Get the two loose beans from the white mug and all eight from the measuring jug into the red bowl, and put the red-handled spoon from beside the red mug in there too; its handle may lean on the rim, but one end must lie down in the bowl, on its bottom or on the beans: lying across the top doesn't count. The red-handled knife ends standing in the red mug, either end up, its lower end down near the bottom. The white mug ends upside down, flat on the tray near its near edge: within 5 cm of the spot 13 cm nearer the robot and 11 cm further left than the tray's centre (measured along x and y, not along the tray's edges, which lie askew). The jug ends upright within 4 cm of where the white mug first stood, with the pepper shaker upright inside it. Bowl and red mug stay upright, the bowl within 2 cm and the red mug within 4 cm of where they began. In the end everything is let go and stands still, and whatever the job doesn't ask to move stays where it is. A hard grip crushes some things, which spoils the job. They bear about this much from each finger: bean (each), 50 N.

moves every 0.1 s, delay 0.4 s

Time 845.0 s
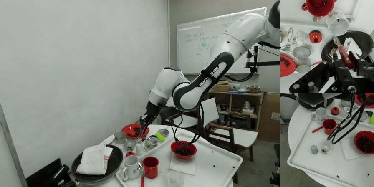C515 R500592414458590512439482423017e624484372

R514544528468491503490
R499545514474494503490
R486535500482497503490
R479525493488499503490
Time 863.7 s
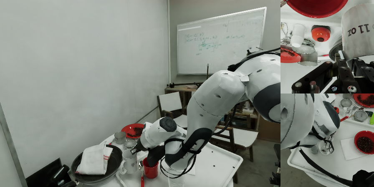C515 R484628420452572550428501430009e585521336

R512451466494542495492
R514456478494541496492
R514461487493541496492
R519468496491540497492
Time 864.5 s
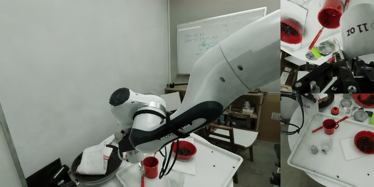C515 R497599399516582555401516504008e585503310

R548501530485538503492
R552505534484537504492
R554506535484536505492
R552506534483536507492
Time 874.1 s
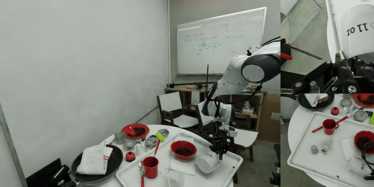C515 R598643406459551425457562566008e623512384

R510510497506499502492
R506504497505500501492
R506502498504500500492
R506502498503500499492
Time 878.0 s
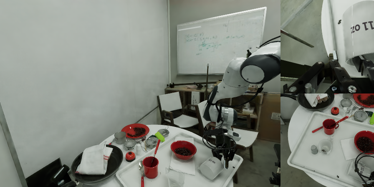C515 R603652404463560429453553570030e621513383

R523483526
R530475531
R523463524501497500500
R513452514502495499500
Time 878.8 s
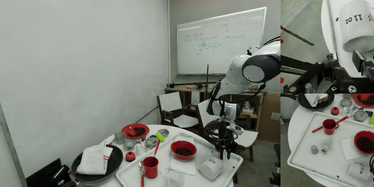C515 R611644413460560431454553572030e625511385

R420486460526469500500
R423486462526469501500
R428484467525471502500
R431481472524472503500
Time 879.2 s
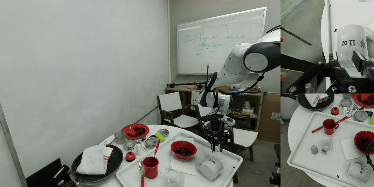C515 R600634416466565432446545571030e621502380

R431484476523472503500
R430488478523473503500
R427499480522473502500
R424509483522474502500
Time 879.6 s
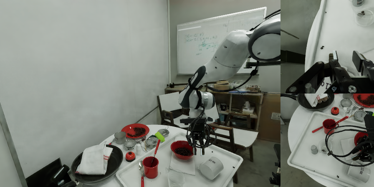C515 R568630405486582445424527560030e606492361

R422521486522475502500
R422532490522476501500
R422543492521477501500
R421549494521478501500
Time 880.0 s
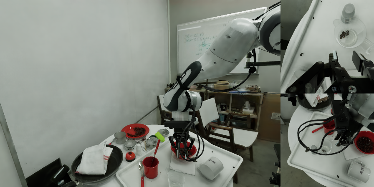C515 R544627398495592461410513542030e599489349

R422551496520479501500
R423551497519480502500
R435543500516483502500
R447534503513486502500
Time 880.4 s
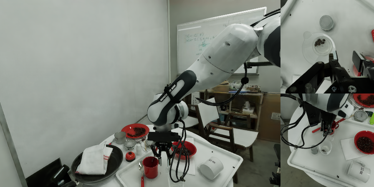C515 R521633392500598478403505523030e591498340

R465522507510491502500
R478511509507494502500
R486504509505496501500
R490499507504497501500
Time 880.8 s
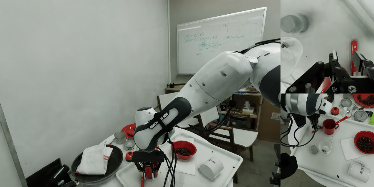C515 R502646388501600493400502507030e585516336

R492498506503497500500
R495499505503497500500
R496500503502498500500
R499501502
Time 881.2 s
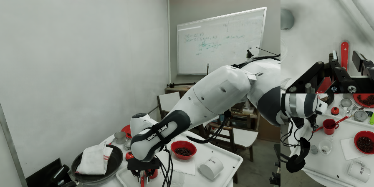C515 R497650388500600497400500503030e584525336

hold
hold
hold
hold
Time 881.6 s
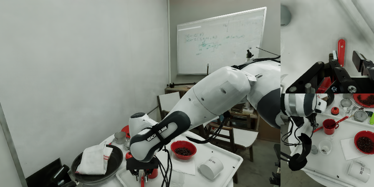C515 R495650389500600499400500501030e584526336

hold
hold
R499503500504500500506
R499506501508500500506
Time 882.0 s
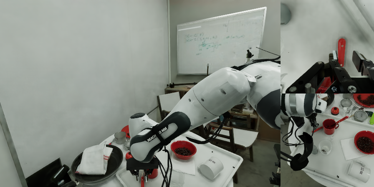C515 R495650390500600500400500500030e584527336

R498510502512500500500
R499513501515500500500
R500518502514499500500
R502519503511499500500
R503514504508500500500
R503511507505500500500
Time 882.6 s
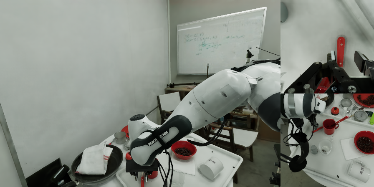C515 R495651391500600506400500501037e584528335

R501508507504500501500
R499507507
R498508506
R497509505
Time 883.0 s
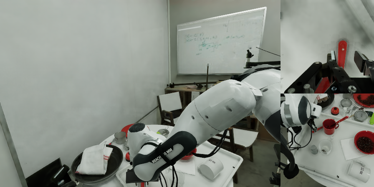C515 R495657390501599515400501500037e583532331

R497510506
R497508506
R497505506
R497502506
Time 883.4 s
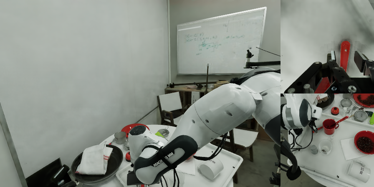C515 R496660391501599516400501500037e583534331

R497500505
R497499505
R498500504
R499501503
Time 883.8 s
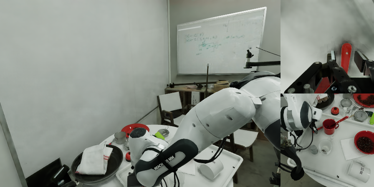C515 R496662391501599516400501500037e584537331

hold
hold
hold
hold
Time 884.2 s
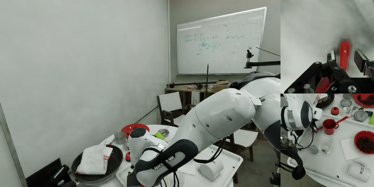C515 R495662392500598517400500500037e584537331

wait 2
R500499500500500499464
R500499500499500499464
R501500499499500499467
R502500499499500499477
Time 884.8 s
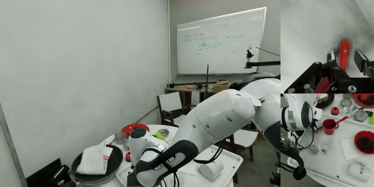C515 R495662392500598518400500500037e584538331

R502500498499500499485
R502500498499500499485
R502500498499500499485
R502500498
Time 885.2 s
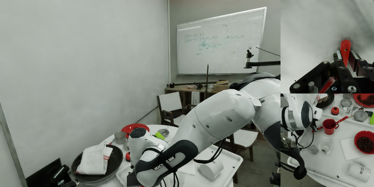C515 R494662393499598518400499500016e584538332

R502501499
R501501499
hold
R498491500500498500490
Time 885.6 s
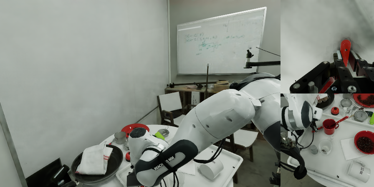C515 R495662393500598518400500500016e584538332

R495482501500495500490
R492469502500493500490
R490457503500492500490
R493443502499493500490
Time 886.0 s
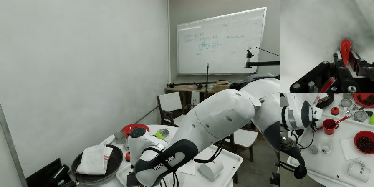C515 R495662392500598517400500500016e584538332

R499434501499495499490
R507429501499497499490
R514427499498499499490
R531429506496501498490
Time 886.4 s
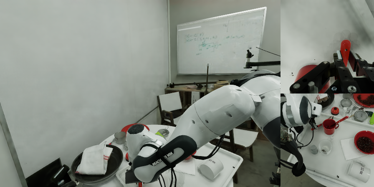C515 R491656393499598518400500495016e584534332

R547430514493503498490
R562433523491504498490
R570435526488506500490
R578442524485507501490
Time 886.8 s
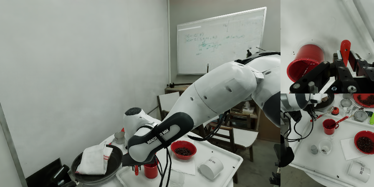C515 R489637397497598517400498493016e583521332

R582448520483509502490
R586470511481510503490
R588490503479511504490
R583518497480511505490
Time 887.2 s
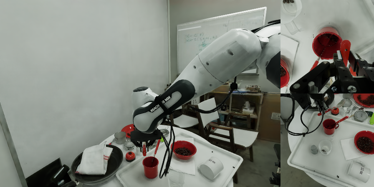C515 R503619408500599512400500499016e587503335

R577537496482510505490
R566547497485508505490
R556551499488507504490
R542547501491506504490
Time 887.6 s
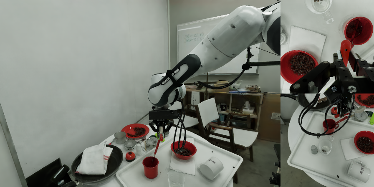C515 R528611419501600496401501510016e596489343

R531545503493505504490
R519538502496504504490
R510533503498503504490
R501528504500502504490
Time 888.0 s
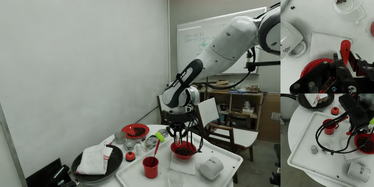C515 R550624421499598480402503519016e601489353

R496527505501501504490
R494525505502500504490
R494524506502500504490
R494517505502501504490
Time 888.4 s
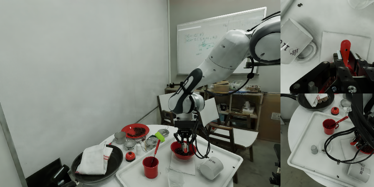C515 R559636422498596474403504523016e602494359

R493511504502501503490
R493505503502501503490
R493502502502501504490
R494502501502501503490
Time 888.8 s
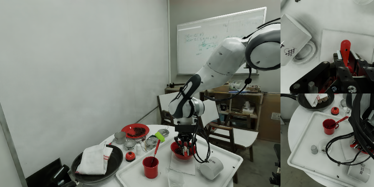C515 R560642423497596473403504523016e602499361

R495503501501501503490
R497503500
R499502500
R500502500
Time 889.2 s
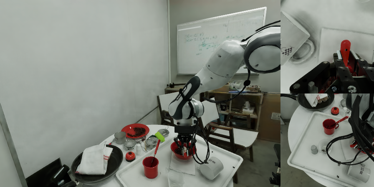C515 R559644423497596473403503523016e601501362

R501502499
R501502498
R501501498
R501501498
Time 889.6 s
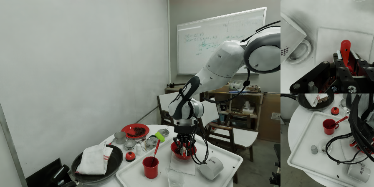C515 R558644424495596474403501523016e601501362

R501501498
R501500498
hold
hold
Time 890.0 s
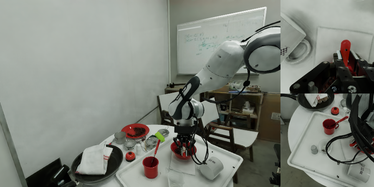C515 R558644424494597475403500523016e602501362

hold
hold
hold
hold
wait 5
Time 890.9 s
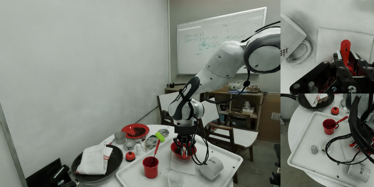C515 R558645423494596474403501523016e602501362

hold
R500498501501500500517
R500498501501500500517
R500498501501500500516
R500498501501500500508
hold
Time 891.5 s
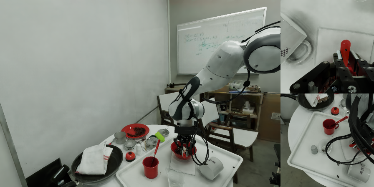C515 R558645423494596474403501523016e602501362

hold
hold
hold
hold
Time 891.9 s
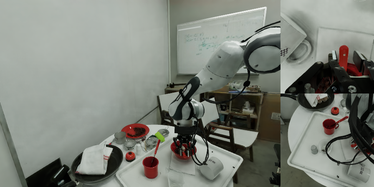C515 R558645424494597474403500523033e602501362

hold
hold
R501491502
R501481505
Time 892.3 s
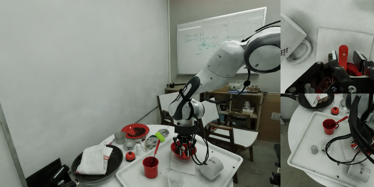C515 R558644424494597475403500523033e602501362

R495471499505501498500
R491464491509501495500
R478468470519502490500
R468476452527503486500
R462487438533504483500
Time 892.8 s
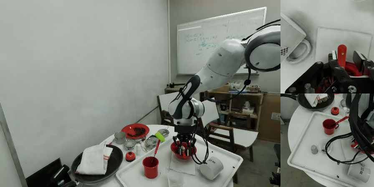C515 R558642424494597476403499524033e601499360

R460495433537504482500
R462500439539504482500
R463504451540504482500
R464506467540504484500
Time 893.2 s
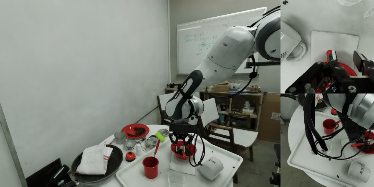C515 R549633417500600493403502526033e597492346

R465508478539504484500
R470507492532503487500
R473506501526502489500
R481505511517502492500
